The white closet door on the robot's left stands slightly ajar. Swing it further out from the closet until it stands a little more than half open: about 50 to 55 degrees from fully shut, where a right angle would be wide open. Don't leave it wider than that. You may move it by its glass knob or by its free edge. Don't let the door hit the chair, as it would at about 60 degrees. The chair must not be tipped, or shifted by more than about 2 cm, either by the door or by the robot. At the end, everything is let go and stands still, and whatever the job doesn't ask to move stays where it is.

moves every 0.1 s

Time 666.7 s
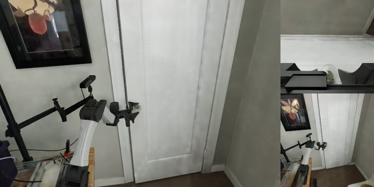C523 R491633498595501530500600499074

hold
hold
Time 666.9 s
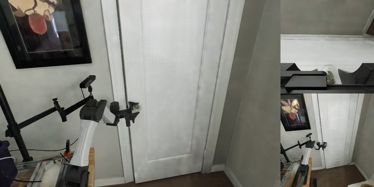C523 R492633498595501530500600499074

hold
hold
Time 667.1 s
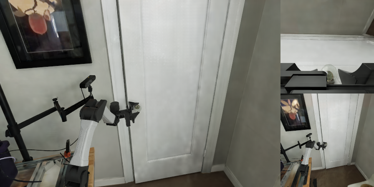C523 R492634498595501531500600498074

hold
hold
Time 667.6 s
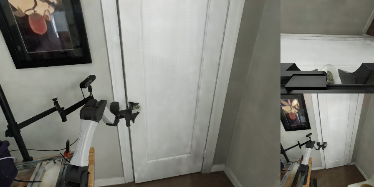C523 R492634498595501531500600498067

R499500500500500500460
R499500500500500500460
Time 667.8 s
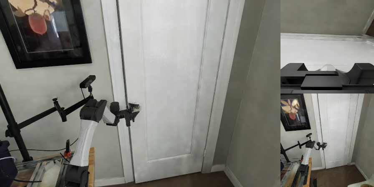C523 R492634498595501531500600497052

R500499499501500501460
R500499499501500501460
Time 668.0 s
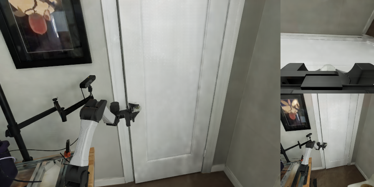C523 R492634498595501531500600497051

R500499499501500501460
R502499491501499501490
R503499483501497501490
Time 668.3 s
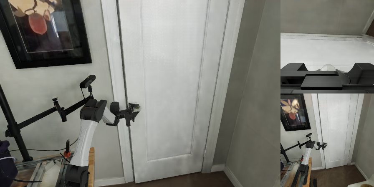C523 R492634498595501531500600497051

R507500469501495501490
R510499457501494501490
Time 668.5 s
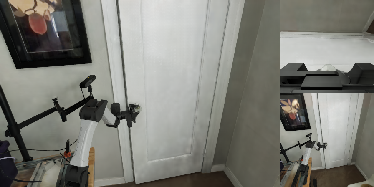C523 R492634495593501537500600498051

R510499458500497500490
R511499457500497500490
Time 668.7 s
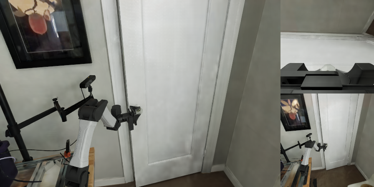C523 R494634489592502538499600497051

R512499459501494500490
R513498458502491501490
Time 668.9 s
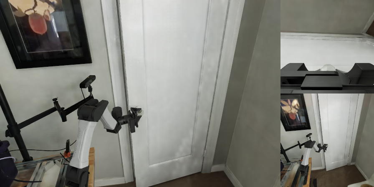C523 R496634482591502542500600497051

R510498468501493501490
R511498466501494501490
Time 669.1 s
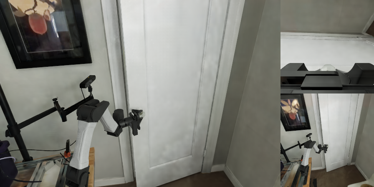C523 R498634476590502544500600496051

R513498464502493501490
R516498460502491501490
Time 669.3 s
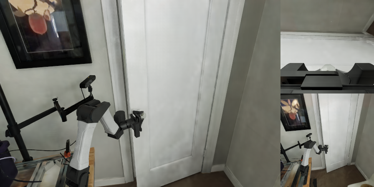C523 R500634472587502549499600497051

R513498466501494501490
R515498463501496501490
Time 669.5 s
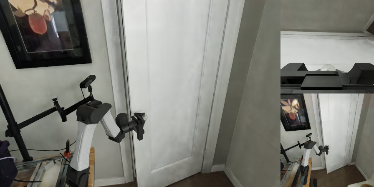C523 R502634466585502552499600497051

R517497461501495501490
R519497459502493501490
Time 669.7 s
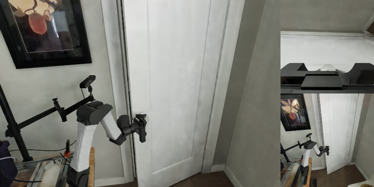C523 R503634463584502554499600497051

R515497466502495501490
R518497464501496501490
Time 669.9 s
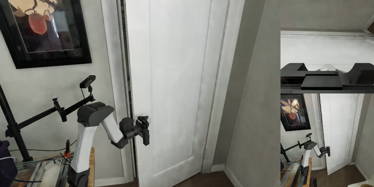C523 R507634456581502559499600497051

R520497462501496501490
R522497460502493501490
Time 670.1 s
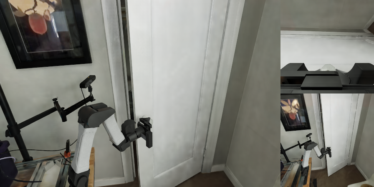C523 R509634451578502562499600497051

R517497468502496501490
R520496465502497501490
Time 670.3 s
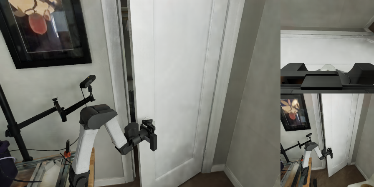C523 R513634446576502565500600497051

R523496464502497501490
R524496462502494502490
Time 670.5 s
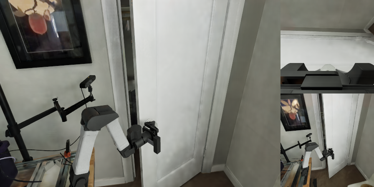C523 R516634441575502567500600497051

R518496471502495502490
R519496472503494502490
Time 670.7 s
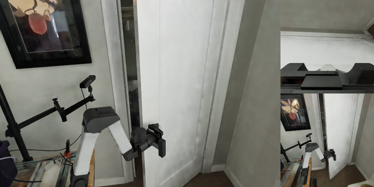C523 R521634434575503567500600496051

R519495473504492503490
R520495474504488504490
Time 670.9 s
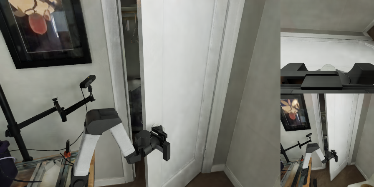C523 R525635429573502569501600495051

R512495483504490504490
R514495482504490504490
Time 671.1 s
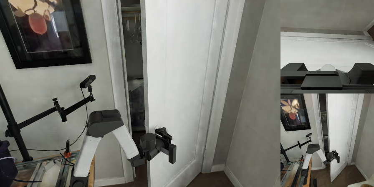C523 R529635425570503571501600495051

R517495480505490504490
R521495476505487504490
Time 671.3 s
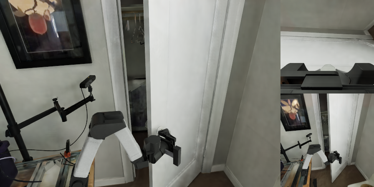C523 R532635422566502575501600496051

R516495482504491504490
R521495478504493504490
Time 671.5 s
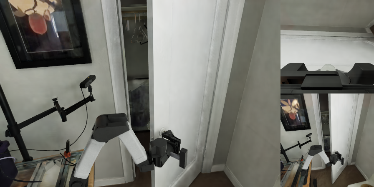C523 R535635418563502578501600497051

R525495475503494504490
R529495472504491504490
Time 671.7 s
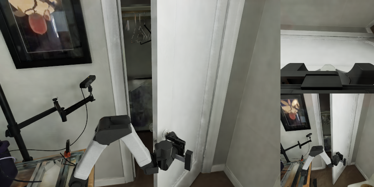C523 R539635415559501581501600497051

R523494478503494504490
R526495477503495504490
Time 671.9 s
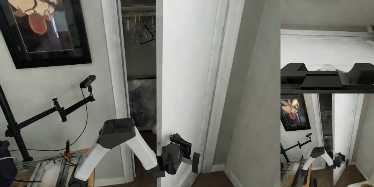C523 R544635410556501583502600498051

R528495476503495505490
R531495475503491506490
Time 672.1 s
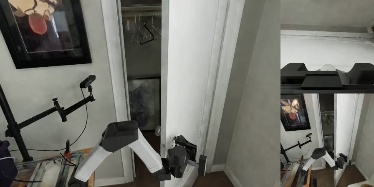C523 R548635407553501585502600498051

R522495482503494506490
R525495481502495505490
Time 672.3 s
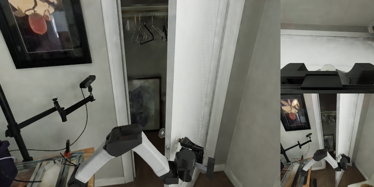C523 R553635403551501586503600498051

R526495481502494506490
R526495482503491506490
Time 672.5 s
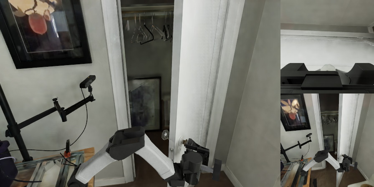C523 R556635401548501588502600498051

R524495484503493506490
R516495489502497506490
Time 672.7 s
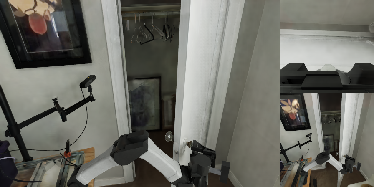C523 R562635397545500590503600498051

R512495492502498506490
R509495494502497506490
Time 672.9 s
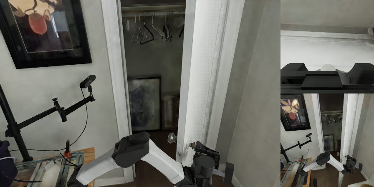C523 R564635395545500589503600498051

R508495495503494507490
R508495495503495507490
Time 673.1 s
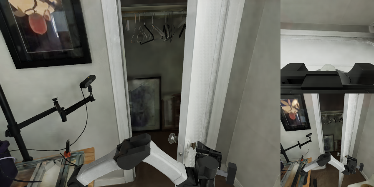C523 R565635395542500591502600498051

R508495495502497506490
R509495494502499505490
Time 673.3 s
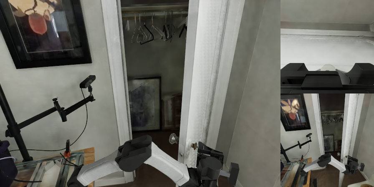C523 R566635394539500592502600499051

R510495494502500505490
R511495494502500505490
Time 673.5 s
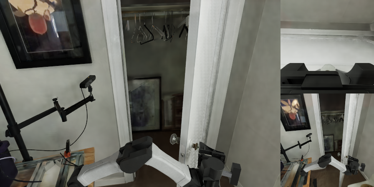C523 R567635394538500593502600499051

R510495494502501505490
R508495495502501505490
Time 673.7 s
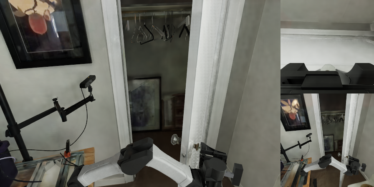C523 R568635393537500593502600499051

R505495497502502505490
R504496498502501505490
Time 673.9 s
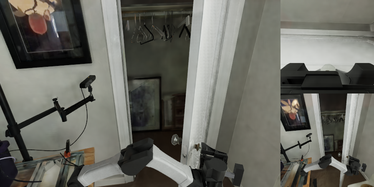C523 R569635393538500593502600499051

R503495498502501505490
R503495498502501505490
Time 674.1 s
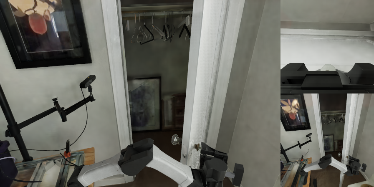C523 R569635393537500593502600499051

R503495498502502505490
R503495498502502505490
R503496498502502505490
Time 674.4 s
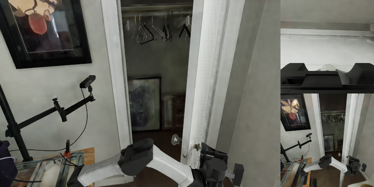C523 R569635393537500593502600499051

R503496498502502505490
R503496498501502505524
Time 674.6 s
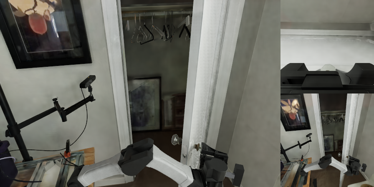C523 R569635393537500593500600500051

R503496498501502504524
R502496499501501502523
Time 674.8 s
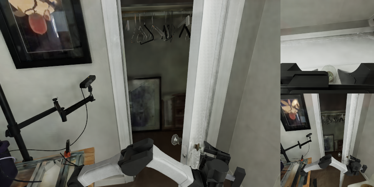C523 R570634392540502592488599503073

R498497501498499492500
R495499503496498488500
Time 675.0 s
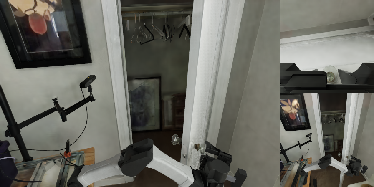C523 R571634391541502591486599504074

R495500504496497487500
R495500504496497488500
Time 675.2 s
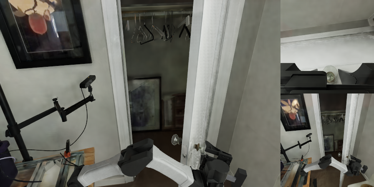C523 R571633391541501591488599504074

R493501491496499489500
R491501478497502492500
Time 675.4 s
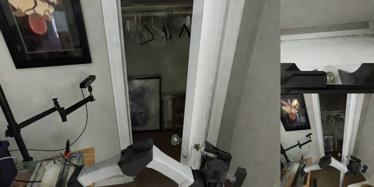C523 R571633391541501591492600503074

R488500466498504495500
R488496459498505496500
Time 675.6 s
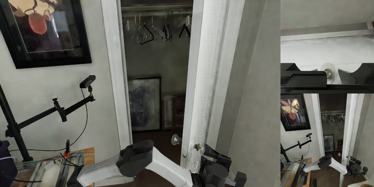C523 R569635386543501590492600503074

R489491462498505495500
R491489475498503494500
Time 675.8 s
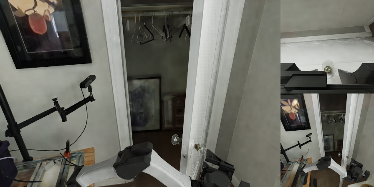C523 R568635378548501588493600503074

R489478480498502495500
R488470479498503496500
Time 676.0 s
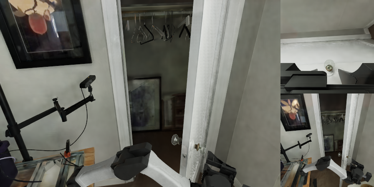C523 R567632374549501587494600502074

R489474486498502497500
R492482491
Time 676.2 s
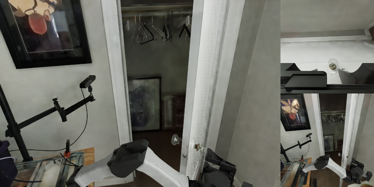C523 R566627373550500586497600502074

R495494495
R496505499
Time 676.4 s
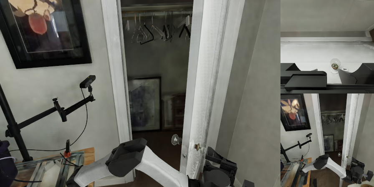C523 R566625372551500586499600501074

R496508501500499503500
R497506501
